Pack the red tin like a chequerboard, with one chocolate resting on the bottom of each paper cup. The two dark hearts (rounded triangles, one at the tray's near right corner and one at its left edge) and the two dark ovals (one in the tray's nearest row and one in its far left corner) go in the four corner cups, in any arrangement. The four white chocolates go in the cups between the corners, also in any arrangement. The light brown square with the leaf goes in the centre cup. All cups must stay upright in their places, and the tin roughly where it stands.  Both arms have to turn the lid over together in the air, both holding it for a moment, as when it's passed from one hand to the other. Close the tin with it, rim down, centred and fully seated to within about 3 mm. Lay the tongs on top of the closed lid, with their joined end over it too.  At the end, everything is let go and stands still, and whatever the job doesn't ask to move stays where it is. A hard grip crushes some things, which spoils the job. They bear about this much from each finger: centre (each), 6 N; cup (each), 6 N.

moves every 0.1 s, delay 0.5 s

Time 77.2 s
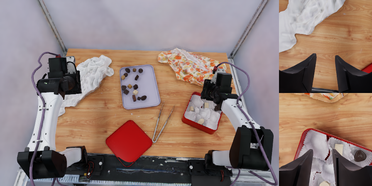C559 R585719377499571571599509493035 L427688367496577563600500507032

R465500512500493499500
R458500515500491499500
R464499513501493499500
R464499514501493499500
R463498515502493499500
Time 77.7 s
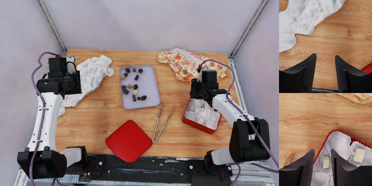C559 R572720379492573568600507504030 L427688367496577563600500507032

R456498519502491499500
R463499515502493500500
R463500515502493500500
R462499515502492500500
R455499518503490499500
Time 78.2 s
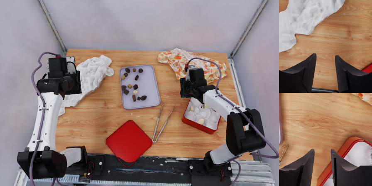C559 R558722383485575565599506516030 L427688367496577563600500507032

R461499515503491499500
R462500513502491499500
R461500514502491499500
R455500517503489498500
R462501512502490498500
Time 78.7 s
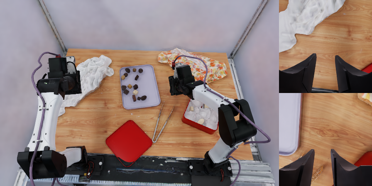C559 R544724388478575563596505527030 L427688367496577563600500507032

R462503509501489498500
R461503510501489498500
R454503513501487498500
R461505507500488497500
R461507503499487497500
